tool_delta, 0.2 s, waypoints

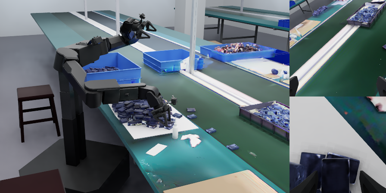R 116 704 1541, 47 86 -18, -35 -1 -94, 53. L 45 344 2146, 88 34 -32, -42 30 -86, 99. Camera 733, 0 34 94, 100 0 0

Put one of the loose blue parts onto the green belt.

R501497503501500500501 L500500500500500500499
